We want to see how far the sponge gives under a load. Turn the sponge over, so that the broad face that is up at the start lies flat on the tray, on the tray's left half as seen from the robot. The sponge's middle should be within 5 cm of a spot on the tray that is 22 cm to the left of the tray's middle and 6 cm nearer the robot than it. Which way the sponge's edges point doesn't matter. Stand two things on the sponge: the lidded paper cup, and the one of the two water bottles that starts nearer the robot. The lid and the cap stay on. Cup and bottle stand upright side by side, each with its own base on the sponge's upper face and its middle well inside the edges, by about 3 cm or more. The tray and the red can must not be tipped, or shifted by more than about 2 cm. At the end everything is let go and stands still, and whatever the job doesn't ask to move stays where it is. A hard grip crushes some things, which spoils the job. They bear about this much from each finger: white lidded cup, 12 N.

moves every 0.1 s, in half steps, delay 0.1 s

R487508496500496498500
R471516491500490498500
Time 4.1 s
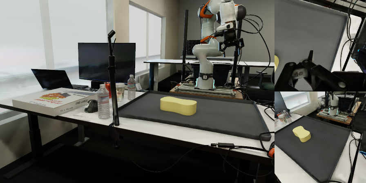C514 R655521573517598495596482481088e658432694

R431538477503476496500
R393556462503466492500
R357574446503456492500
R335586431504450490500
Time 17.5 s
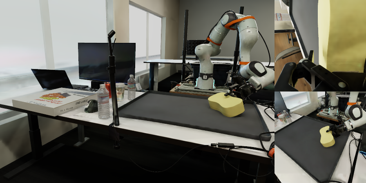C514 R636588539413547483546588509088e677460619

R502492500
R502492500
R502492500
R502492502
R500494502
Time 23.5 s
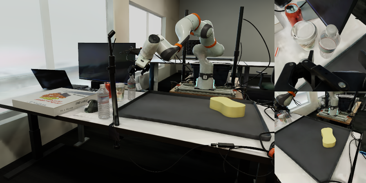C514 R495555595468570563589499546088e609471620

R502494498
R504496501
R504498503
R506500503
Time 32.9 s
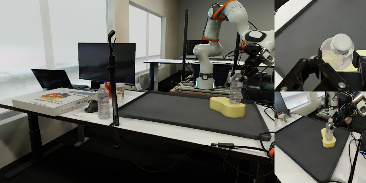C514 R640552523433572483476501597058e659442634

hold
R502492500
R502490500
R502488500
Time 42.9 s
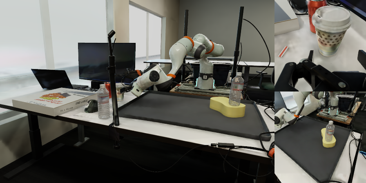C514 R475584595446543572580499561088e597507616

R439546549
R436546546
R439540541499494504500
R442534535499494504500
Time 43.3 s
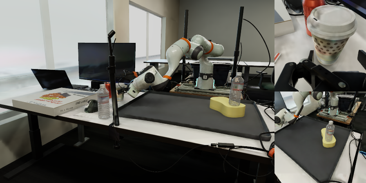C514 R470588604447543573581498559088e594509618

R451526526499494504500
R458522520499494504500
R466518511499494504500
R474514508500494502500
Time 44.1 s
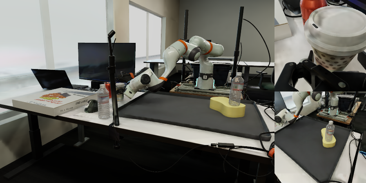C514 R465591611447543573580499559088e591511621

R484512497502496502491
R484512497502496502491
R484510497502496502493
R487508494
R489504494
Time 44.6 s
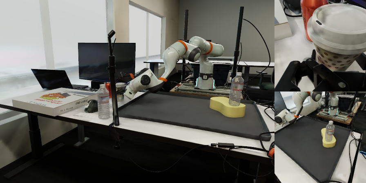C514 R464592612446543572580499560079e591512622

R493500495
R494498497
hold
hold
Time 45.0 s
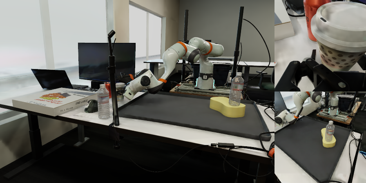C514 R462593611444542572579500561079e591514622

hold
R504498501
R506500501
R506500501
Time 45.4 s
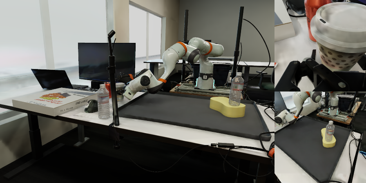C514 R462593611444542572579500561079e590514622

R506500501
R506500501
R506500501
R506500501
R506500501
R506500501
R506500501
R506500501
R504500501
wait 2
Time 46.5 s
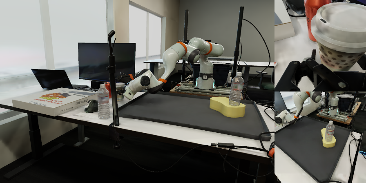C514 R462593611444542572579500561079e590514622

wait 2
R502486502
R502472502
R502450502
R502430502
R508398499
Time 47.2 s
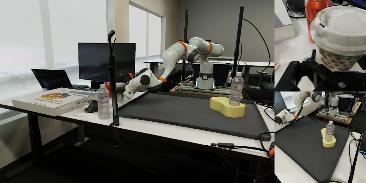C514 R462590610445542572579500561079e591512622

R514374498
R557380475
R597394451
R639422428
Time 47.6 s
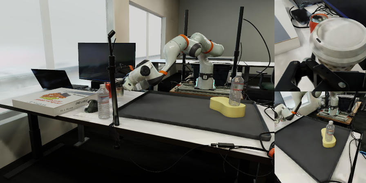C514 R464576607445543572579501561079e594501620

R668442414
R682456416
R683464422
R683468437498490502500
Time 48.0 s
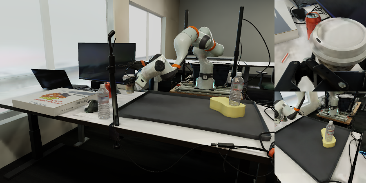C514 R486568592445542572579498562079e607488613

R679472446496480501500
R681474461496466501500
R686478467496454501500
R691486472494446501500
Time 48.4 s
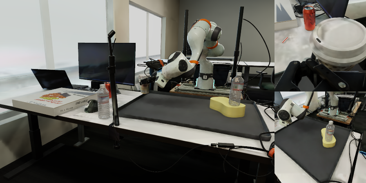C514 R512565579437540567572497569079e622475610

R696492479492444499500
R697496484490442496500
R693496483489442494500
R690494480489442494500
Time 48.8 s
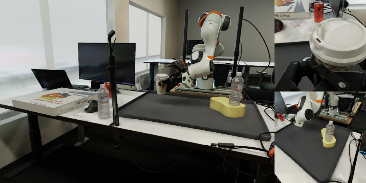C514 R541564572421538548551497586079e638458617

R688494478491442494500
R685492473491442494500
R683494471491444494500
R681494469491444492500
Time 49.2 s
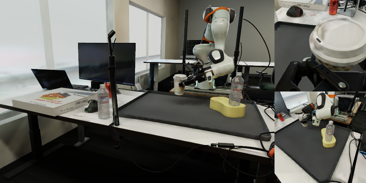C514 R570564566411539524524496597079e649448626

R680494465491444492500
R674492464491444494500
R670492463493446495500
R645494469493456495500
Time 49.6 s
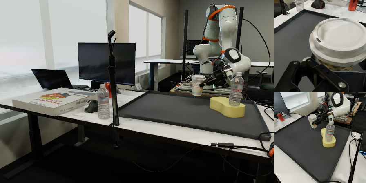C514 R599565560409540498496497600079e656442634

R622494471493464495500
R595492475493478495500
R579492476492488497500
R571494477494496497500
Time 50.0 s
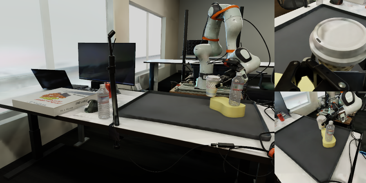C514 R619565557411542481478497597079e660440638

R568496479494500497500
R552506478494502499500
R538520480
R517532483496504499500
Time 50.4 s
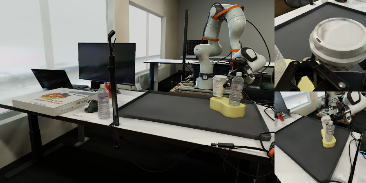C514 R629565555412543478474498597079e663441638

R505542485496506499500
R498538486496506499500
R498532486496506499500
R499522484494506499500
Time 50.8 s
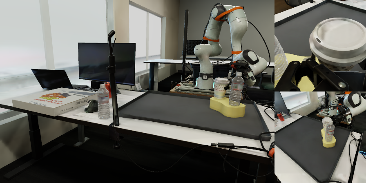C514 R631569555412542478475497597079e664443635

R499512484494504499500
R499508484494504499500
R499504484494504499500
R499504484494504499500
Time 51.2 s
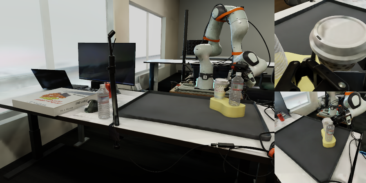C514 R631571555412542479475497597079e665444633

R499504484494504499500
R498506488
R495506491
R494504497
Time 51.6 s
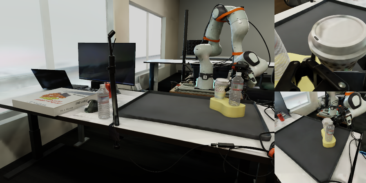C514 R631571554412542478476500597079e665445632

R496502499
hold
hold
hold
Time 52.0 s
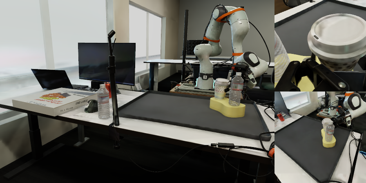C514 R630572553412542479477500597079e666445631

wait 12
R500498502500500500509
R500498502500500500509
R500498502500500500507
hold
R515500505
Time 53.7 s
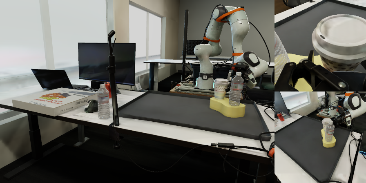C514 R630572553412542479477500597088e666445631

R531502509
R554502515
R570500518
R586488518
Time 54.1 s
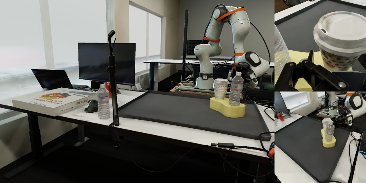C514 R635572555412543480477500597088e667445632

R594474517
R593452515
R587436512
R562438506
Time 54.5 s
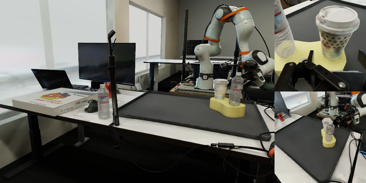C514 R649568559412542479477500597088e670444635

R538446500
R517466497
R503484494
R499496494
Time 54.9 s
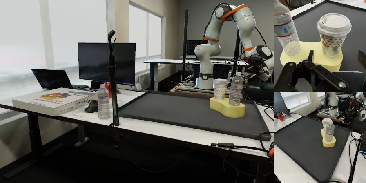C514 R655560560412542478477501597088e671442640

R499502496
R499502496
R499502496
R499502494
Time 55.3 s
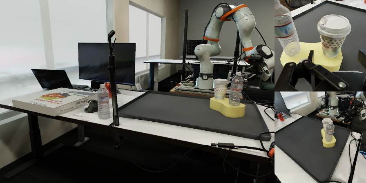C514 R655560560412542479477501597088e671441640

R501504494
R501504494
R503504496
R502506498
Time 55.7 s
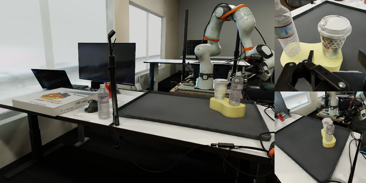C514 R655560559412542479477500597088e670441640

R502506498
R502504500
hold
hold
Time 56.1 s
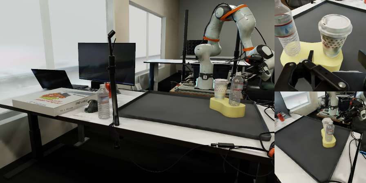C514 R655560559412542479477500597088e671442639

hold
hold
hold
hold
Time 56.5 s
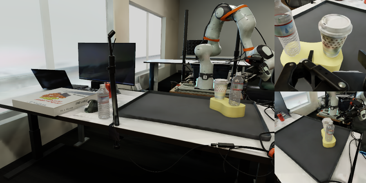C514 R655560559412542479477500597088e671442639

hold
hold
hold
hold
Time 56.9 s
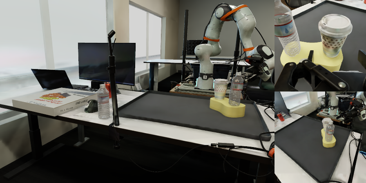C514 R655560559412542479477500597088e671442639

hold
hold
hold
hold
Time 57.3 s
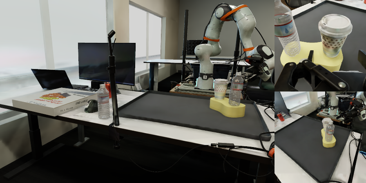C514 R655560559412542479477500597088e671442639

done
